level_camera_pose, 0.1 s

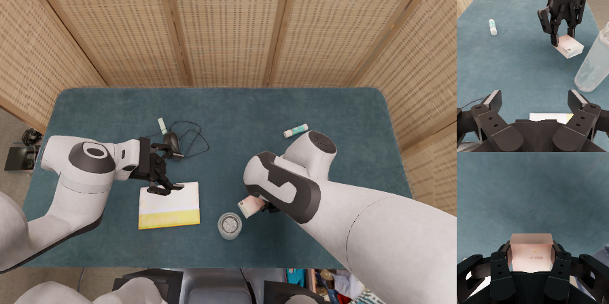R 97 785 151, -33 92 -21, 54 0 -84, 47. L -139 703 219, 76 64 6, 9 0 -100, 85. Camera 883, 0 93 37, 100 0 0
R524696288467592479554500416047 L465676305576564506509500400085

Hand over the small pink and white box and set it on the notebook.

R510693295460590484537500407047
